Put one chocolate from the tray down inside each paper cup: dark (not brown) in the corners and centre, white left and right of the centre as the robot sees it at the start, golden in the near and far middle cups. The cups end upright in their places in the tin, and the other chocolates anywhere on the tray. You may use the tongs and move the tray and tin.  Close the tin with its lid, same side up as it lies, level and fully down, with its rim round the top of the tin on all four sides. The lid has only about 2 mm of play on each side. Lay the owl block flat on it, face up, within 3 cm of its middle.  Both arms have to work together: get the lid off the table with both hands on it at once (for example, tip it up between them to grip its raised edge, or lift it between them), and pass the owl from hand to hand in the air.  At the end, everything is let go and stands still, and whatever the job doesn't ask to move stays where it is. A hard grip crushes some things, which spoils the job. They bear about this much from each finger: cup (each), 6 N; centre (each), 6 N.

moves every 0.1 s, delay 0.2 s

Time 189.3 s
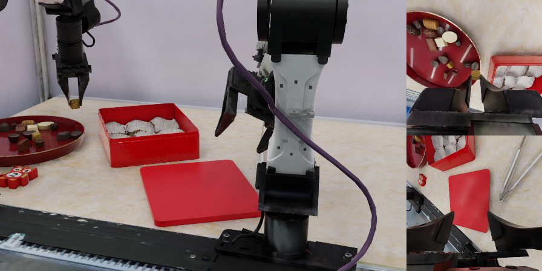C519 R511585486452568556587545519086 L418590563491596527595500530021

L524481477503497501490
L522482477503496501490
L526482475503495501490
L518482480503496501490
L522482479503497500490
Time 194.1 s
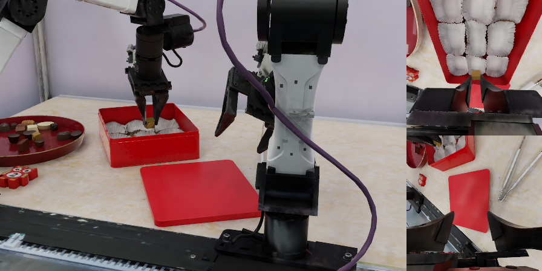C519 R511585486453568556587545519086 L465592533490595530595501530021

hold
L504508501
L506517502
L506524502
L504530501
L503533501
L504533502
L504534503
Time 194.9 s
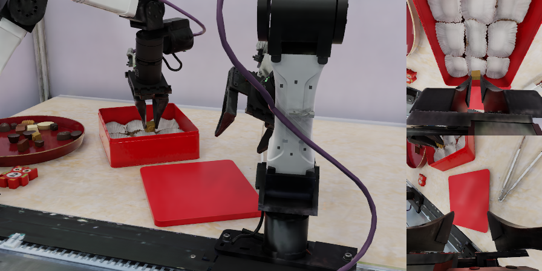C519 R511585486453568556587545519086 L465596533490595530595501530021

L505535502
L504531502
L503526501
L502523501
L501522500498500503490
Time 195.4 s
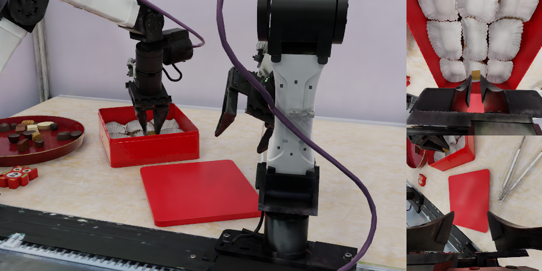C519 R511585486453568556587545519086 L466600533492595531595498530021

L500521499498500503490
L500521499498500503490
L500518499498500502514
L500510500499500501508
L500503500500500500507
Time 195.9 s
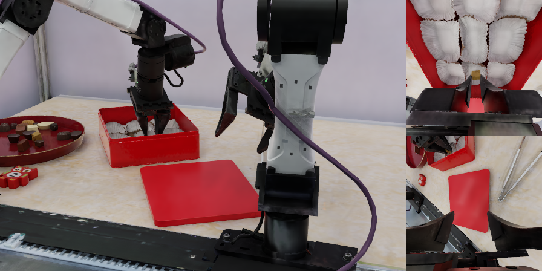C519 R511585486453568556587545519086 L466605533490595530595501530021

hold
hold
hold
hold
L499477499
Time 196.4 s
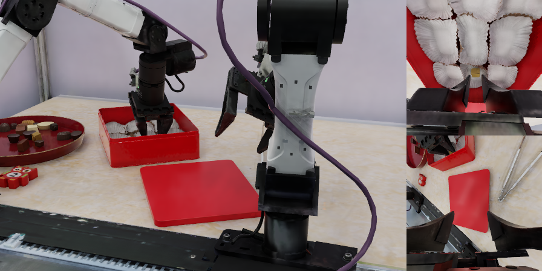C519 R511585486453568556587545519086 L466606533490595530595501530029

L500456500
L490442507500497500510
L481434514501495499510
L464451517500492500508
L453465522500490501500
L453475524500490500500
L454484522500491500500
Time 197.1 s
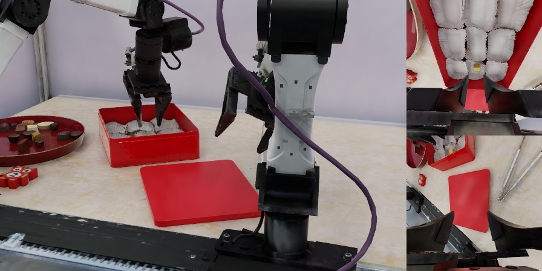C519 R511585486453568556587545519086 L458591540487595529592500538039

L457488520500493500500
L461488520501494499500
L462485524502493498500
L463484526503493497500
L464485525503493497500
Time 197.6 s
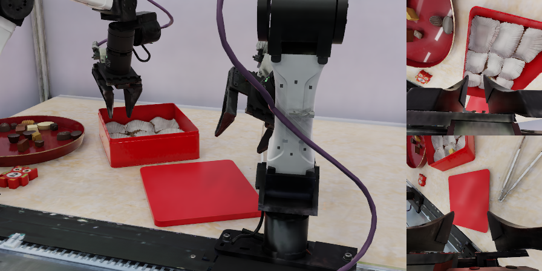C519 R511585486453568556587545519086 L443592547481595525587504549039

L463486525502493497500
L463486525502494497500
L465486524502494497500
L465486525503494497500
L465486525503494497500
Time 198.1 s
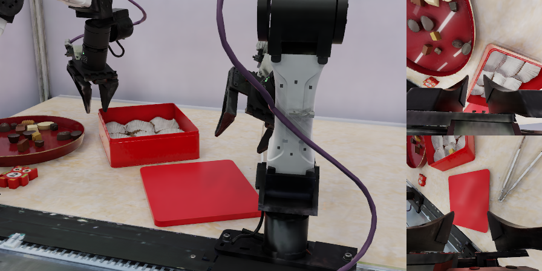C519 R511585486453568556587545519086 L425591557477595522579505561039

L467486526503494497500
L466486528503493497500
L466486530503493497500
L467490528502494498500
L468500524500494498500
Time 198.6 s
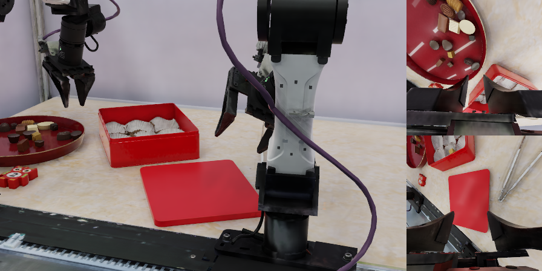C519 R511585486453568556587545519086 L410588567476594523571501571039

L471507519499495499500
L476509516499496499500
L482506515500497498500
L491506513
L497507511
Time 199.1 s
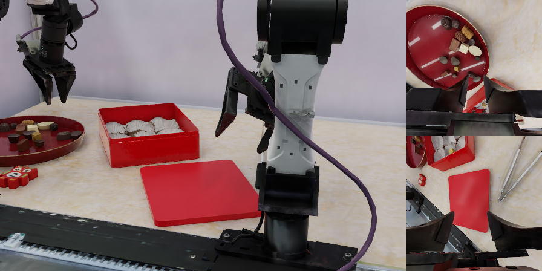C519 R511585486453568556587545519086 L399592572474595518564503577039

L501508509502502498500
L501510506
L500513504
L500514503
L499513503
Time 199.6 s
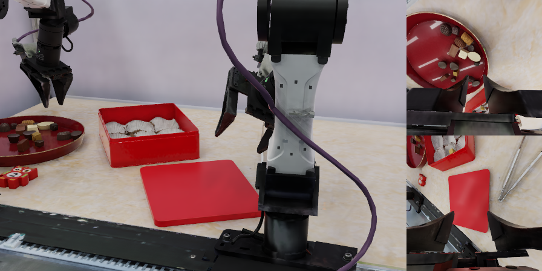C519 R511585486453568556587545519086 L398594575474595520564501577039

L499512503
L499509502
L499506503
L499504502
L499503502
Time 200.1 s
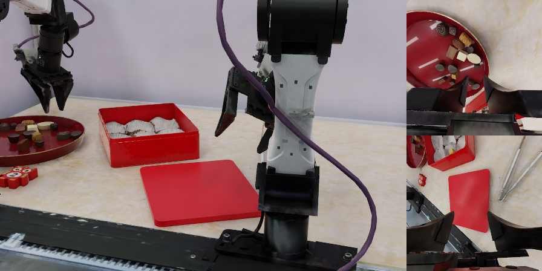C519 R511585486453568556587545519086 L398597575474595520564501577039

L499503501
L499503501
L499503501
L500503500
hold
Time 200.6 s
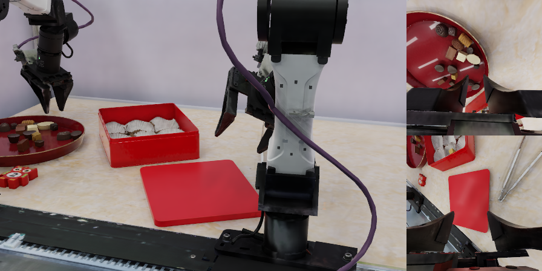C519 R511585486453568556587545519086 L398597575475595520565501576039

hold
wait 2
L500506500500495500500
L499512501500490500500
L499517501500490500500
L499519501500492500500
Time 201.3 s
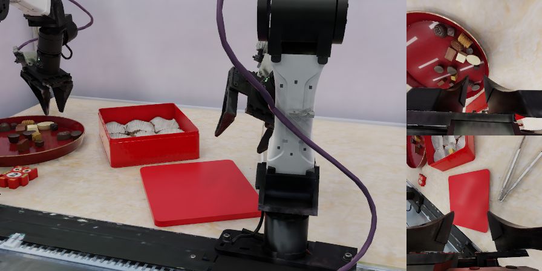C519 R511585486453568556587545519086 L398599575476595520564500577039

L499518501500494501500
L499516502501496501500
L499515503502496501500
L498516502502497501500
L499511503502497501500
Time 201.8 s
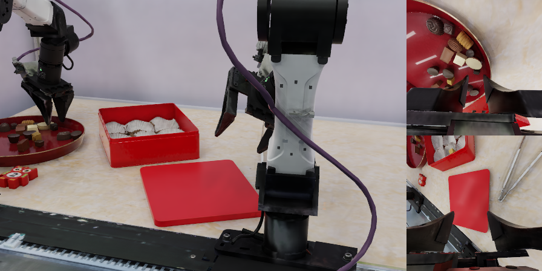C519 R511585486453568556587545519086 L398606575475595517560502580039

L499506504502497501500
L499501504502497501500
L499500503502498501500
L498499502
L498500501
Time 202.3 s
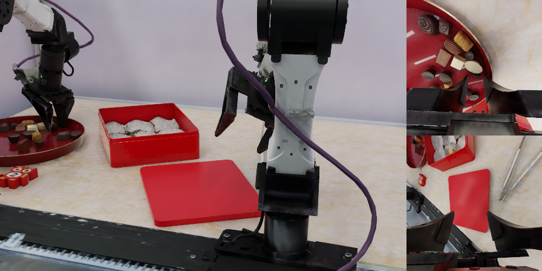C519 R511585486453568556587545519086 L398609575475595517560501580039

L498499501501498501468
L498499500500498501468
L498498501500499501477
L498498500500499501490
L498498500500500501490
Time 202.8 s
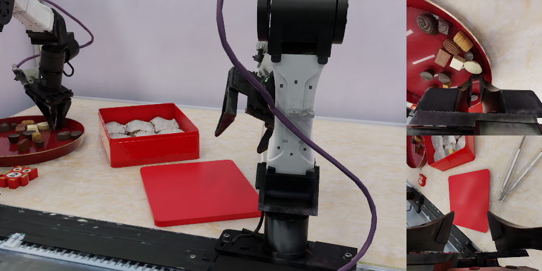C519 R511585486453568556587545519086 L398609575475595518558500581017

L499499500500500501490
L499477500
L500456501
L506438499
L512429495
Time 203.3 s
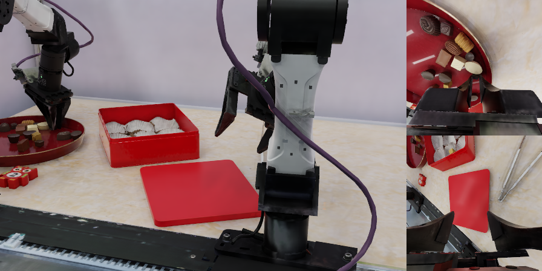C519 R511585486453568556587545519086 L398606575474595517558501582017

L524443482500505499490
L534457473500509499490
L540468470500512498490
L543477472501512498490
L542484474501511497490
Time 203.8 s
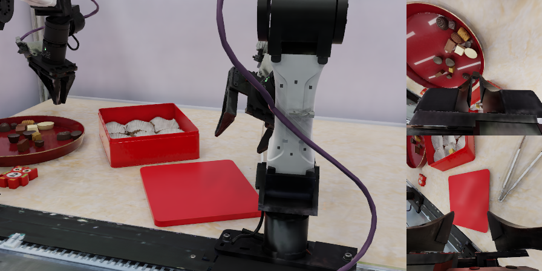C519 R511585486453568556587545519086 L406590574475595520562500578017

L540489475501510497490
L541489476502510496490
L544487477503510495490
L543486479504510495490
L545485480504510494490
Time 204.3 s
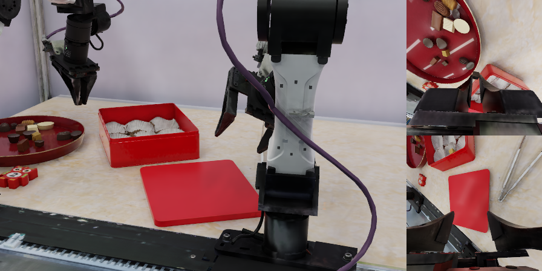C519 R511585486453568556587545519086 L421590564477595521573502569017

L546486480504510494490
L545487480504510494490
L546487480504510494490
L547487479503510494490
L545487481503510494490
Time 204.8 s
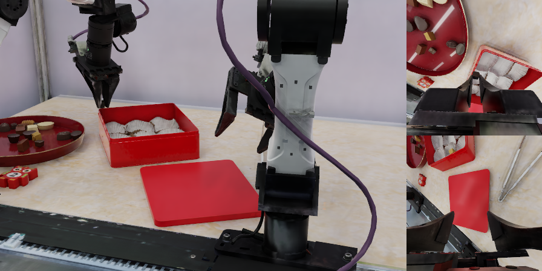C519 R511585486453568556587545519086 L437589557482595525581500558017

L546487482503510493490
L547489482503510493490
L547492482502510494490
L549495481501510494490
L550498480500511495490
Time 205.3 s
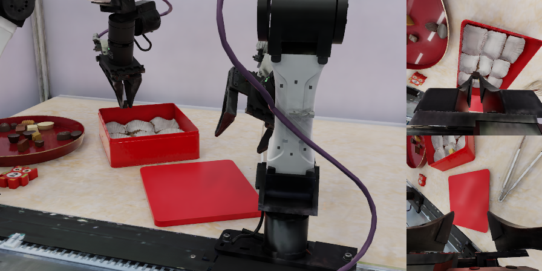C519 R511585486453568556587545519086 L452587549489595531588495547017

L546500479499510496490
L544500478499510497490
L541499478499509497490
L536498480499509497490
L530499482498507498490
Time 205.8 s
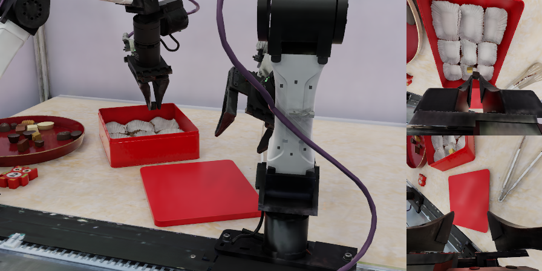C519 R511585486453568556587545519086 L469586543496594534593491535017

L520499487498505498490
L515503489498504498490
L511507490498504498490
L512509490498503498490
L513511490498504498490
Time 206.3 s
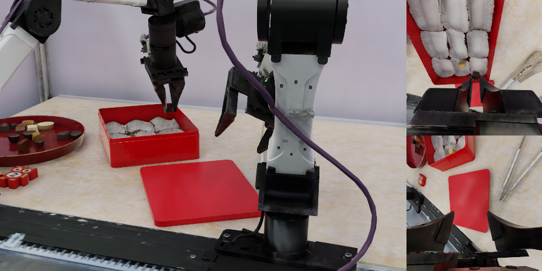C519 R511585486453568556587545519086 L476587540499594535595490530017

L513512491498504498490
L512513491498503498490
L512514492498503498490
L511512492498503498490
L511510492498503498490
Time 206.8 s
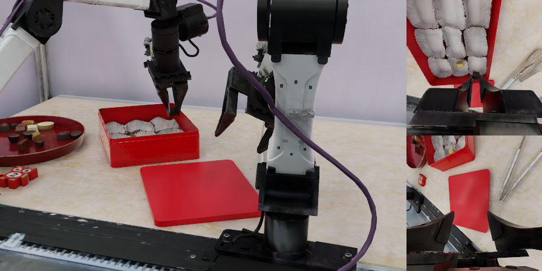C519 R511585486453568556587545519086 L478589539500594535595490528017

L509508493498503498490
L508506493498503498490
L507506493498502499490
L506505493498502499490
L506505493498502499490
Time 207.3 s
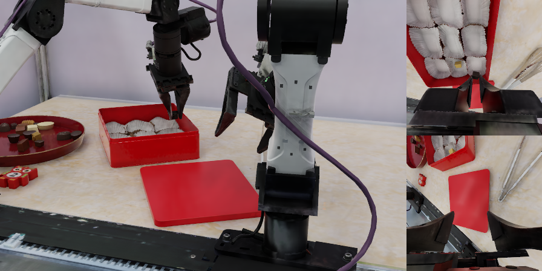C519 R511585486453568556587545519086 L479590538500594535595489528017

L506504494498502499490
L505503496
L502502498
hold
L501498500
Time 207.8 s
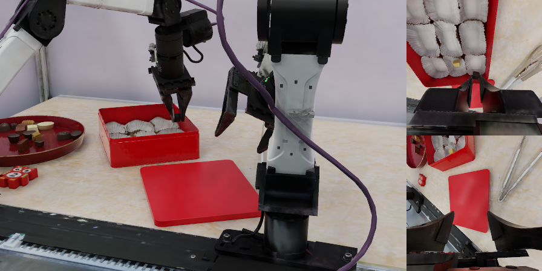C519 R511585486453568556587545519086 L480592537501594533596490527017

L500498501
L500498501
L500498501
L500498501
L500498501
L500498501
L500498501
L500498501
L500498501
L500498501
L500498501
L500498501
L500498501
L500498501
L501508501
L503518501
L502525501
L500531500
L499533500
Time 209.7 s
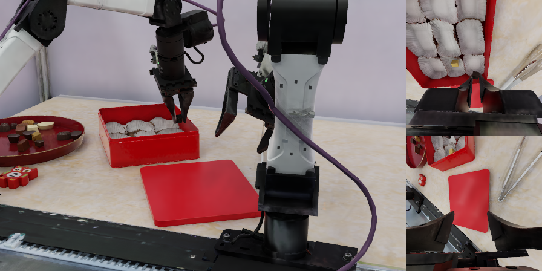C519 R511585486453568556587545519086 L481593537503594534596488526017

L500532500
L500532501
L500532500
L499526500
L499519499
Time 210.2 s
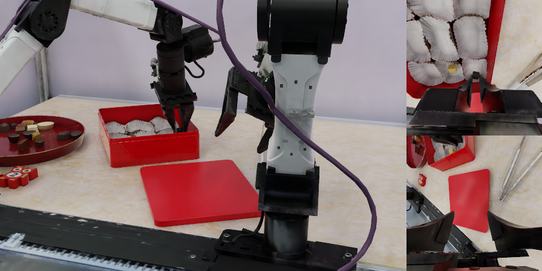C519 R511585486453568556587545519086 L481602537502594534596488526017

L499513499
L498511499
L497511498
L496511498
L496511498499501502514
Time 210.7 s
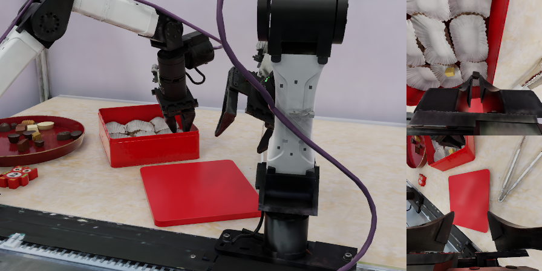C519 R511585486453568556587545519086 L482604537503594534596487526017

L497509498499501501508
L498505499499500501506
hold
L501498500
L502497500
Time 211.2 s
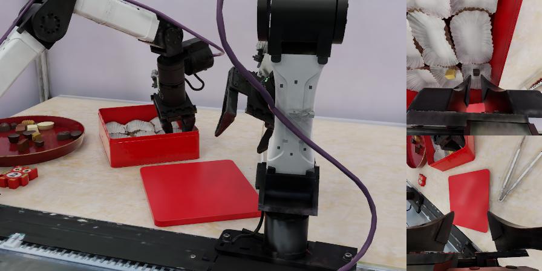C519 R511585486453568556587545519086 L481607537502594533596489526024

L502496500
L501474501
L501451501
L489436502500501499510
L473434500500502501510
L453455497498504504508
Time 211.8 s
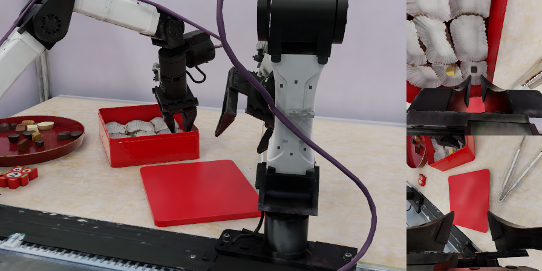C519 R511585486453568556587545519086 L483596538504594535596487525030

L444464500498505504500
L442474503499506502500
L460481503500505501500
L466486504501506499500
L468488505502507498500
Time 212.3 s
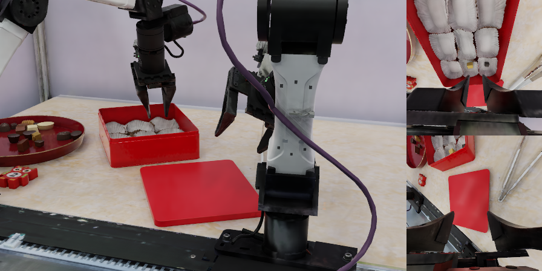C519 R511585486453568556587545519086 L464589539498595531597495522034

L458489504502508499500
L468485506503506497500
L469482510504506496500
L469485508504507496500
L460489506502508498500
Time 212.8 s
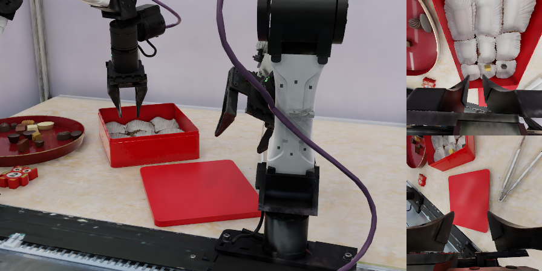C519 R511585486453568556587545519086 L451588540498595530598496517034

L468489506502506498500
L469487507503506498500
L468488506503507498500
L459491504503508499500
L468490505503506498500
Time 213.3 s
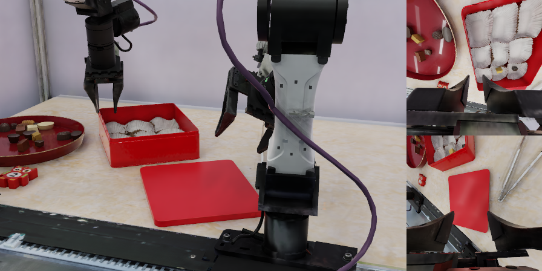C519 R511585486453568556587545519086 L438588541499596529599498511034

L467489506504506498500
L468490506503508498500
L460492505502508499500
L468492505503506498500
L468491505503507499500
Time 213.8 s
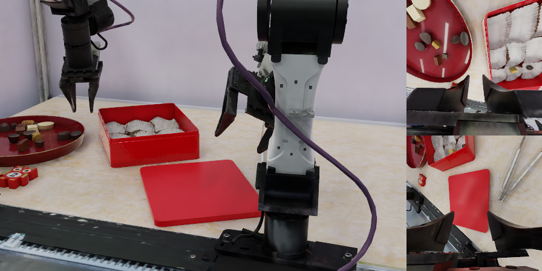C519 R511585486453568556587545519086 L421587543499596528600500506034

L468492504503508499500
L461493505503509499500
L467493504503507499500
L471500504503507499500
L478506503503508499500
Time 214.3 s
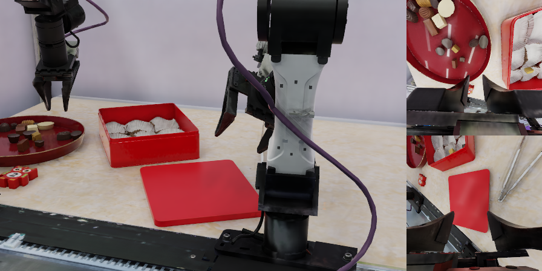C519 R511585486453568556587545519086 L408587545499596528600501502034

L479511502503507498500
L481508504503505498500
L489506506505504498500
L498505506506504497500
L501507504505503497500
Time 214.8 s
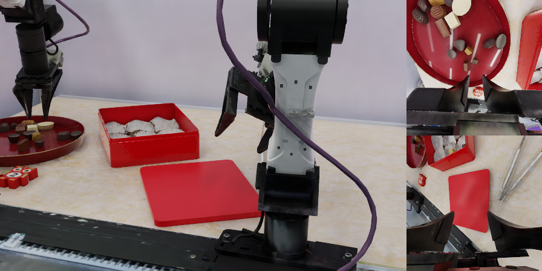C519 R511585486453568556587545519086 L399592545499597526600502496034

L501506503504502497500
L501504504505501498500
L501505504504500498500
L500507503503500498500
L500507503503500498500
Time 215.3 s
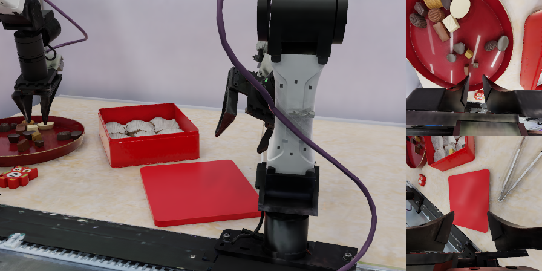C519 R511585486453568556587545519086 L399596545501596528600501494034

L500506503503500498500
L500504502
L500502502
hold
hold
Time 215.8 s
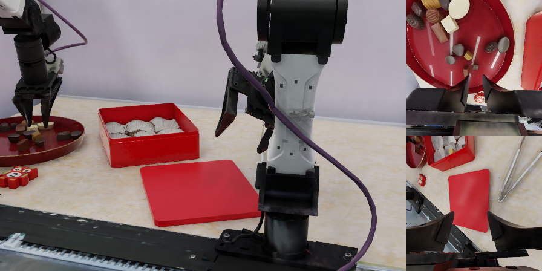C519 R511585486453568556587545519086 L400597545501596530600501494034

hold
hold
hold
L500498501
L500497501
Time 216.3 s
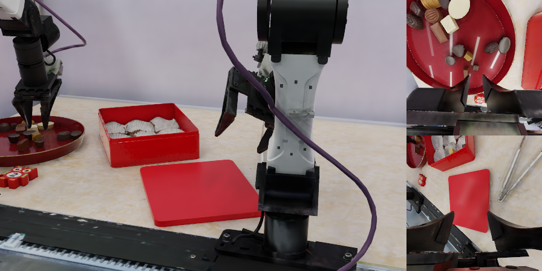C519 R511585486453568556587545519086 L399598545502595530600500494034

L500497500
L500497500
L500497500
L500497500
hold
hold
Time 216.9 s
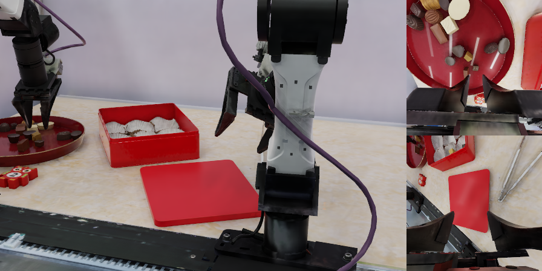C519 R511585486453568556587545519086 L399598546502595531600499494034

hold
hold
L501507499499505500500
L502514499499510500500
L502518499499509500500
L502520501500507500500
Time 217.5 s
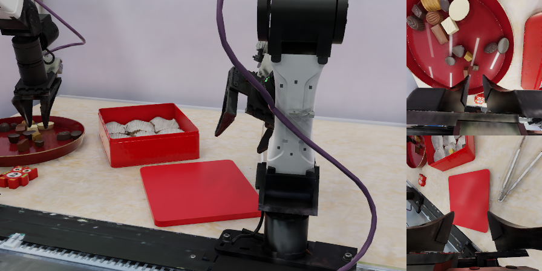C519 R511585486453568556587545519086 L399598545503595531600499491034

L502521503500504500500
L502523503
L502524503
L501525502
L501519503
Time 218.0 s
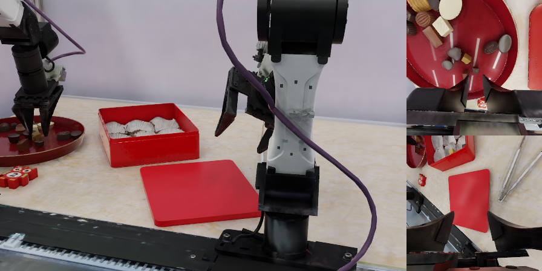C519 R511585486453568556587545519086 L399604545505595531599500486034

L501514502
L501509502
L501508501
L501509500
L501509499
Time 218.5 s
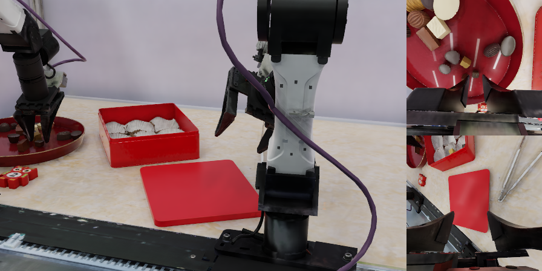C519 R511585486453568556587545519086 L400606546505595532599500485034

L500508499498500501473
L500505499498500500473
L500502500499500500481
L501501500500500500491
L500501500500500500491
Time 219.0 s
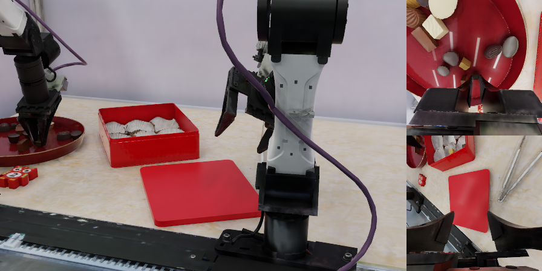C519 R511585486453568556587545519086 L400608545505595530599500485017

L500501500500500500491
L500479500
L500457500
L505436502
L509420505
L521430506504506499490
L530449502503511500490
L529471496500512501490
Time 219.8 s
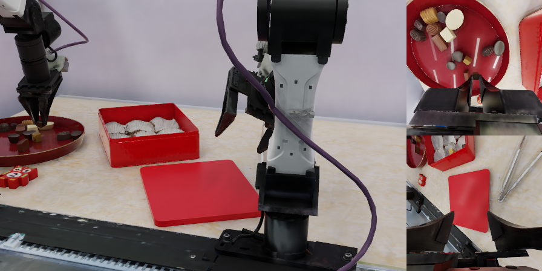C519 R511585486453568556587545519086 L403589551507594534599499483017

L532483500501514501490
L534490507502514500490
L539494512503515500490
L544493515505516500490
L547491518507517499490
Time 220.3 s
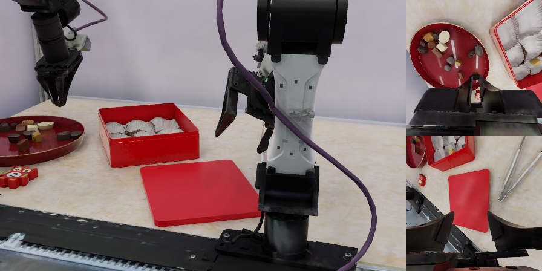C519 R511585486453568556587545519086 L416586552512594533594500466017

L546489520508517498490
L546488522509517498490
L547488523509517497490
L548488522509518497490
L549488522508518497490
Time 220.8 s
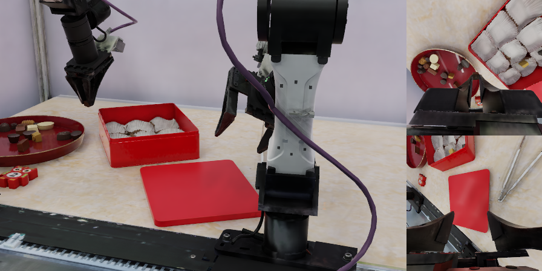C519 R511585486453568556587545519086 L433587558519592534585502447017

L549488522508518497490
L549487521508518497490
L548488518508518497490
L548488517508518498490
L548488516507518498490
